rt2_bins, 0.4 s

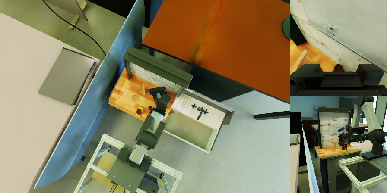R 452 40 24, 75 38 -54, 55 -82 18, 36. Camera 196 27 1287, 14 7 -99, 44 -90 0

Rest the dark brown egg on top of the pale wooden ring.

0 115 131 164 132 129 105 255
